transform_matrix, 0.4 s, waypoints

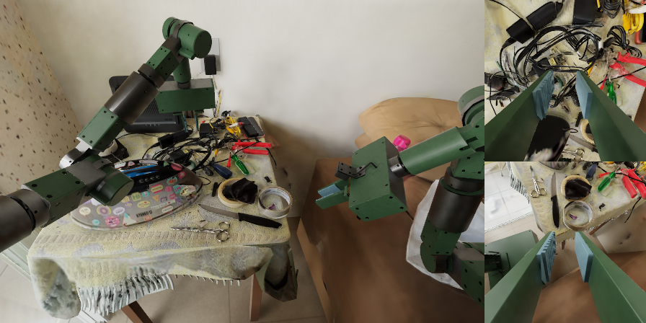R 474 -176 129, 26 55 -79, 93 -36 5, 24. L 761 164 135, 23 5 -97, 21 -98 0, 28. Base. Head 0 40. Camera 135 1 509, 77 0 -64, 1 -100 0
right matrix: 0.263 0.930 0.257 0.474 0.749 -0.365 0.552 -0.176 0.607 0.047 -0.793 0.129; gripper: 0.024
left matrix: 0.950 0.208 0.232 0.761 0.202 -0.978 0.046 0.164 0.237 0.003 -0.972 0.135; gripper: 0.028
base: 0.000 0.000 0.000
head: 0.001 0.696

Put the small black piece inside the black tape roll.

right matrix: 0.344 0.887 0.310 0.474 0.691 -0.462 0.556 -0.272 0.636 0.023 -0.771 0.143
left matrix: 0.946 0.260 0.193 0.731 0.262 -0.965 0.017 0.075 0.190 0.034 -0.981 0.120; gripper: 0.029
base: 0.000 0.000 -0.001
